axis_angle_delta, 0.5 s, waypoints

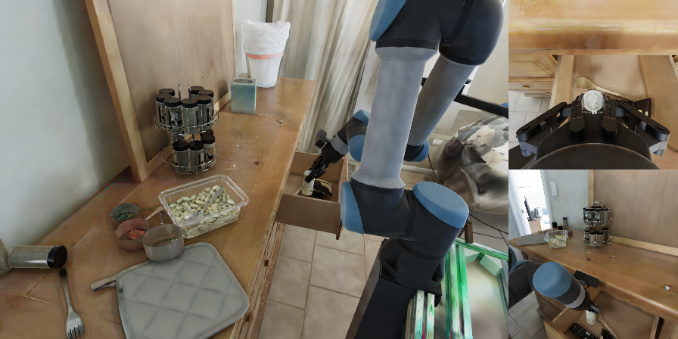R 343 -302 194, 50 7 -86, 15 -99 0, 37. Camera 188 651 799, 32 -79 -53, -92 -40 4

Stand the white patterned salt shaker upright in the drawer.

position: 1.1 0.5 -7.2; rotation: 0.77 0.17 0.62 0.2; gripper: 0.0
